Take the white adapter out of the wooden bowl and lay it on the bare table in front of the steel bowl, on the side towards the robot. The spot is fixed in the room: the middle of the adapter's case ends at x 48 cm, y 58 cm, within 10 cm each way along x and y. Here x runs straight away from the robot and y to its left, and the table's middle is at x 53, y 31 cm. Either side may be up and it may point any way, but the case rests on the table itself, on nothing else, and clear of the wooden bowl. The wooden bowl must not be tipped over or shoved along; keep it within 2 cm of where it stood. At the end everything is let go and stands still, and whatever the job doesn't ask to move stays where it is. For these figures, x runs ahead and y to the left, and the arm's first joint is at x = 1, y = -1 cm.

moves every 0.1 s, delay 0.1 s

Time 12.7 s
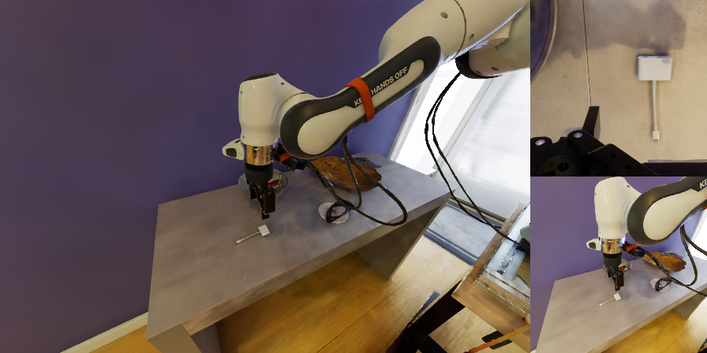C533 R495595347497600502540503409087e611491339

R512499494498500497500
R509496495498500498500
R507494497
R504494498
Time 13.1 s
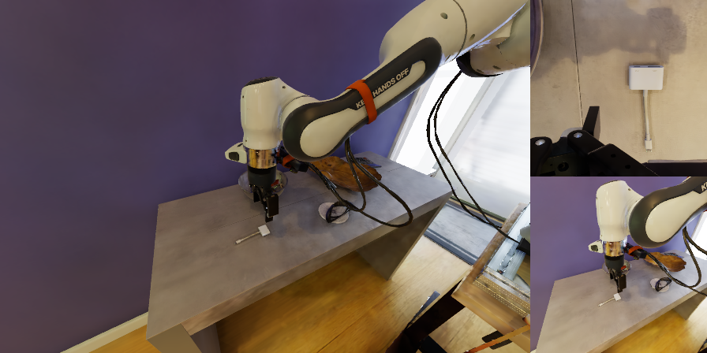C533 R498597346500600501540501408087e611490339

R502496499
hold
hold
R499502500
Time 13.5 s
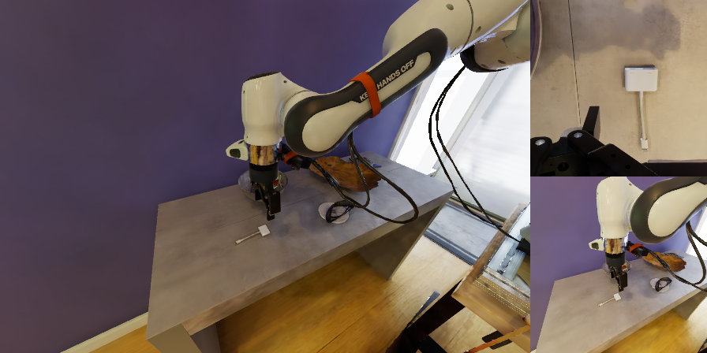C533 R499595346500600500540500408087e612488339

R499502500
R498502501
R498501501
R498501500
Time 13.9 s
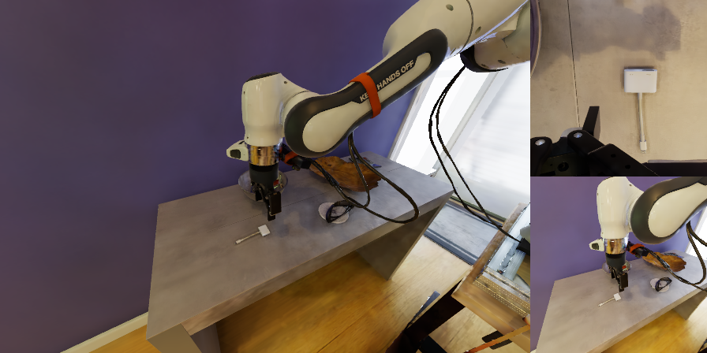C533 R499595346501600500541500409087e612488339

R497501500
R497501500
R497501500
R497501500
R497501500
R497501500
R497501500
R497501500
R497501500
R497501500
R498501500
R498501500
hold
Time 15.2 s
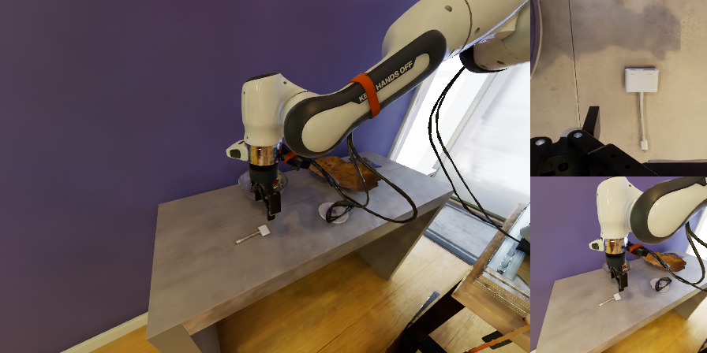C533 R499595346500600500541500409087e612489339

done
